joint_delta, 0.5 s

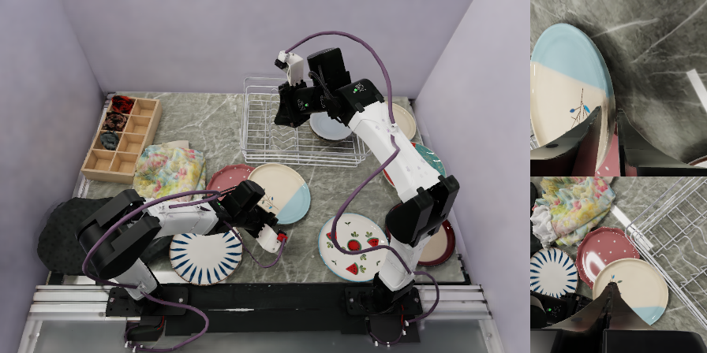R joints 30 106 114 -51 -23 -2, 378 -17 305, 42 68 -60, 73 -64 -22, 0. L joints -52 91 41 -1 18 75, 219 0 51, 13 -67 -73, -69 47 -55, 18. Camera -187 50 964, 51 -4 -86, -1 -100 4

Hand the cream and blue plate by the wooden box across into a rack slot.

L499501496501501501490
